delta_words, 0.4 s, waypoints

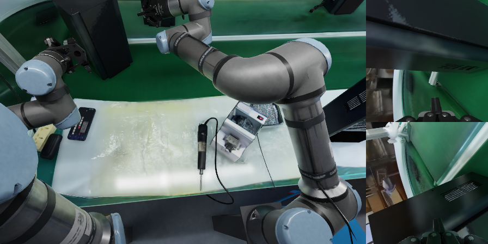R -156 513 776, -84 45 32, 30 85 -43, 1. L -412 521 546, -26 50 83, 32 85 -41, 1. Camera 753, 4 89 45, 100 -5 0

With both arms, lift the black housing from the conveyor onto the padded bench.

R left 10 down 3 away 9 cw 1 tipleft 1 close 1 L right 1 down 7 away 12 tipaway 1 cw 2 tipleft 2 close 1
